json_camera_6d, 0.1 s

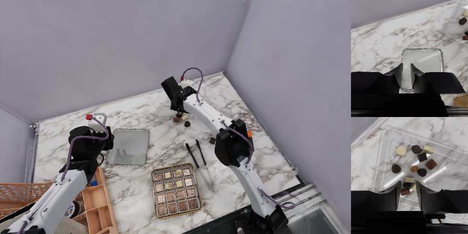R 32 -49 854, 14 -10 98, 97 22 -12, 44. L -297 85 725, 1 -44 90, 100 1 -1, 26. Camera 756, -1 -52 -85
{"right": {"position": [0.032, -0.049, 0.854], "rotation": [0.200, -0.971, -0.128, 0.969, 0.216, -0.118], "gripper": 0.044}, "left": {"position": [-0.297, 0.085, 0.725], "rotation": [0.004, -0.896, -0.445, 1.000, 0.009, -0.008], "gripper": 0.026}}

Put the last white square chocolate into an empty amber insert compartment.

{"right": {"position": [0.035, -0.035, 0.874], "rotation": [0.206, -0.971, -0.119, 0.965, 0.222, -0.140], "gripper": 0.043}, "left": {"position": [-0.296, 0.084, 0.724], "rotation": [0.005, -0.895, -0.446, 1.000, 0.009, -0.007], "gripper": 0.026}}
